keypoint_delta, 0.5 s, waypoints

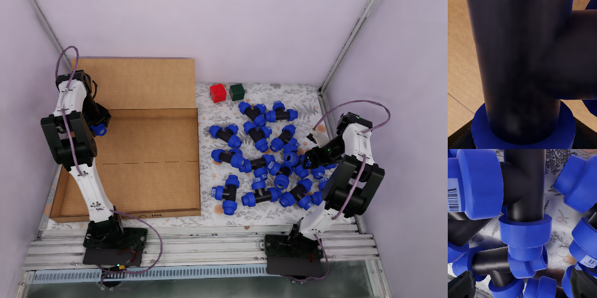R 390 864 443, -25 97 -1, 91 23 34, 69. L -415 893 577, -1 100 -5, 58 4 81, 55. Camera 989, 6 87 50, 100 -7 0

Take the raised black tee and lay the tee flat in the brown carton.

R488542504504501501496499499 L498540504491498492509502516
